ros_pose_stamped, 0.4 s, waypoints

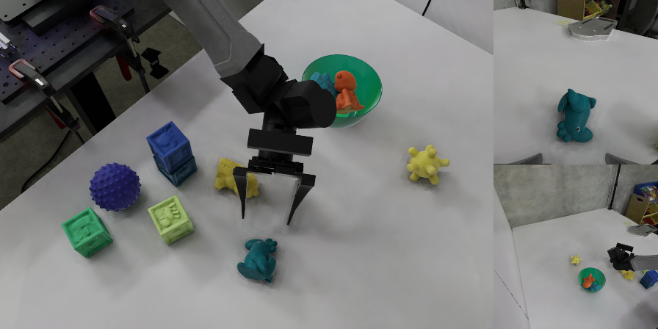R 611 -30 36, 50 -78 -38, -83 -55 4, 74. Camera 752 -237 701, -31 34 -89, 75 66 0
pose: {position: {x: 0.6110, y: -0.0304, z: 0.0361}, orientation: {x: 0.739, y: -0.382, z: 0.481, w: 0.277}}
gripper: {position: 0.0740}

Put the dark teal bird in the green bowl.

pose: {position: {x: 0.6488, y: -0.0853, z: 0.0186}, orientation: {x: 0.723, y: -0.404, z: 0.484, w: 0.281}}
gripper: {position: 0.0739}
